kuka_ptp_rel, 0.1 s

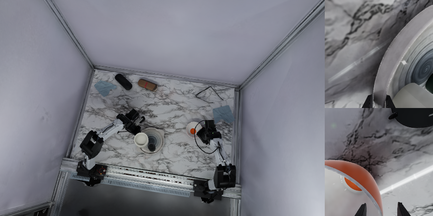R joints 12 99 65 -46 -9 53, 330 -305 56, 16 19 -97, -63 -73 -25, 35. L joints -32 117 80 -49 30 -11, 284 124 29, -21 -45 -87, -32 -81 49, 16. Camera 64 -65 1439, 29 4 -96, 15 -99 1

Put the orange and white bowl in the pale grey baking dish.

R: PTP_REL {A1 -0.01, A2 0.01, A3 0.08, A4 -0.10, A5 0.00, A6 0.00}
R: GRIP(34.2)
L: GRIP(15.4)
